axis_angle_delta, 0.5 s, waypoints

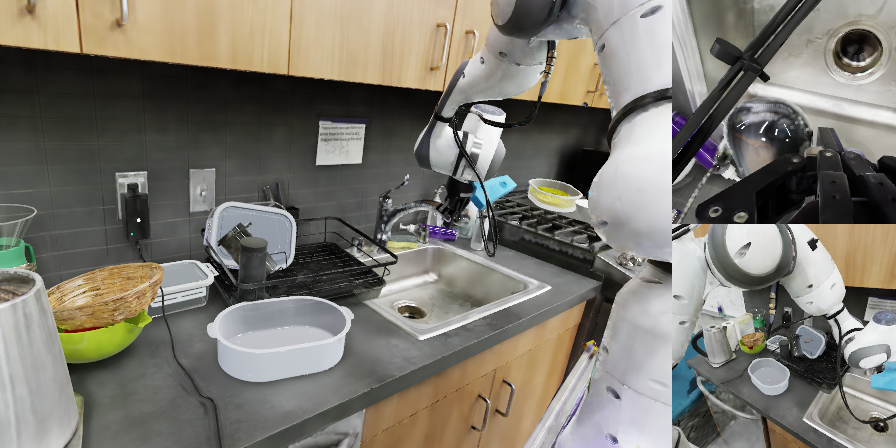R 494 -530 292, 28 -33 -90, 20 94 -28, 0. Camera 29 532 615, 60 -74 -30, -76 -65 8

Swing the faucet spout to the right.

position: 0.4 -9.1 0.0; rotation: -0.81 0.11 0.57 10.6; gripper: 0.0
